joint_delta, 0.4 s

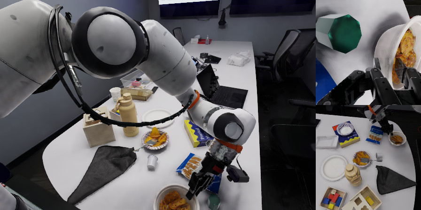R joints -26 60 -20 -86 10 101 -108, 339 -354 51, -58 36 -73, -62 38 68, 29. Camera 22 -399 620, 77 38 -52, 41 -91 -6

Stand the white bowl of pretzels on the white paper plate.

R505486499475501520500501
